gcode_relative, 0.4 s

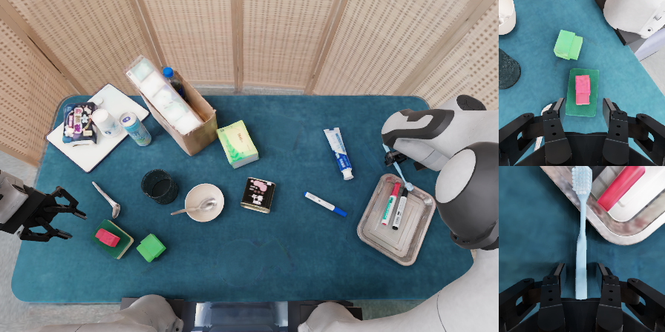R 513 -497 21, 0 0 -100, -28 96 0, 38. L 238 442 154, -21 -41 -89, -89 45 1, 46. Camera 151 -4 855, 36 0 -93, 4 -100 2

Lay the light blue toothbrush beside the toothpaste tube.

T1 G91 G1 X-0.2 Y0.6 Z0.2 A0.0 B0.0 C0.0 S38.0
